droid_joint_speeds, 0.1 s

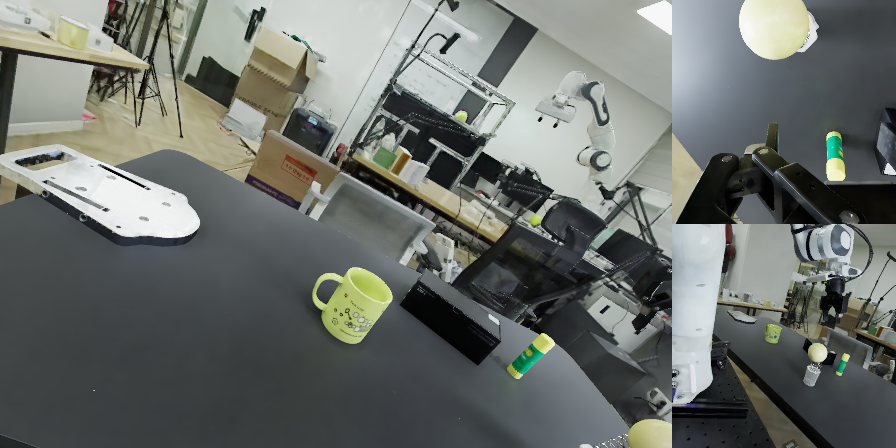R joints -14 -7 18 -138 -13 137 27, 501 1 268, 10 -20 -98, 23 96 -17, 72. Camera 12 474 343, 93 3 -36, 21 -85 48

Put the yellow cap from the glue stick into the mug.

[-0.01, 0.29, -0.02, 0.25, 0.01, 0.01, -0.07, 0.15]
